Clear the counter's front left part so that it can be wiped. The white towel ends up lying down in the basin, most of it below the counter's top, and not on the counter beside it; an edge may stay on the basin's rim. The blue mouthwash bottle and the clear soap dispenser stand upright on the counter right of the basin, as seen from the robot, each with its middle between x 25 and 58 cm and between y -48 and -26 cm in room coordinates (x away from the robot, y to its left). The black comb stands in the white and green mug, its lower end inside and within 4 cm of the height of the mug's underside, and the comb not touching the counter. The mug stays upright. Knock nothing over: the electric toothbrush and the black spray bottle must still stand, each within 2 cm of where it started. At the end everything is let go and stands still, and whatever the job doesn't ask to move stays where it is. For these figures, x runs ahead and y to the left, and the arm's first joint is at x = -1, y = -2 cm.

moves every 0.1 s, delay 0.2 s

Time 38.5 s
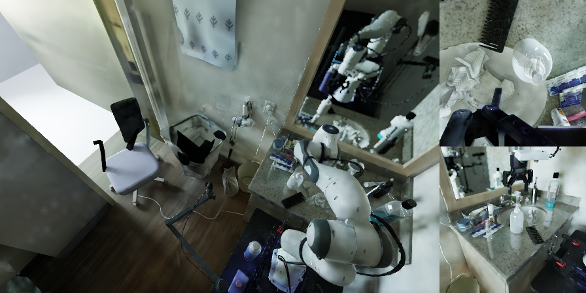C554 R618756390500600500433500574087e589663276

R500501502
R501501502
R501501502
R501501502
R500516502
R500530502
R500538501
R499545499
R499547499
R499538499
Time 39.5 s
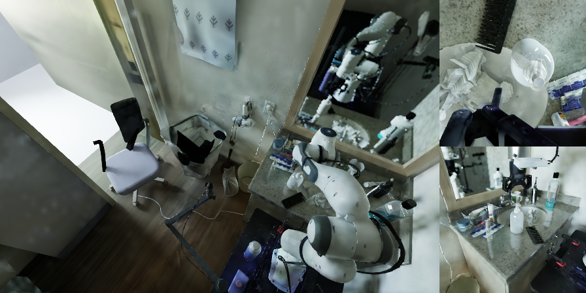C554 R618764391500600500433499574087e591663279

R499530498
R499523499
R500516499
R500512499
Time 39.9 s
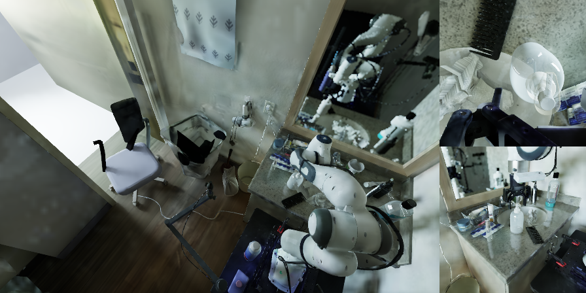C554 R618776391499600500433499574087e592662283

R500506499500500499460
R500503499500500499460
R500501499500500499460
R500500499500500499460
